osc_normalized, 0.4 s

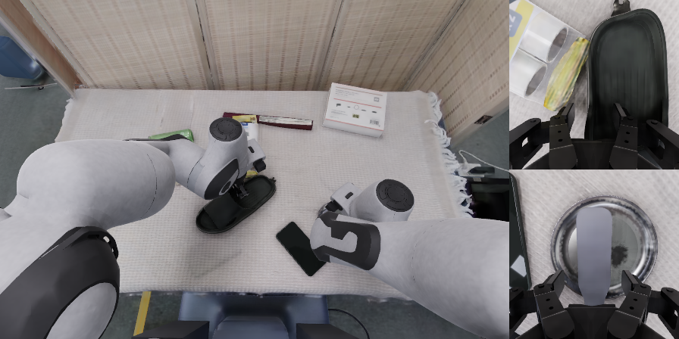R 363 -279 44, 0 0 -100, 64 -77 0, 66. L 496 48 43, -2 1 -100, -86 -51 1, 45. Camera 196 -31 861, 40 2 -92, 2 -100 -2

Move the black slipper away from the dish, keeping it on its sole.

[-0.001, 0.005, -0.007, -0.003, -0.001, 0.007, 0.38, 0.003, 0.000, -0.002, 0.003, 0.001, -0.007, 0.88]
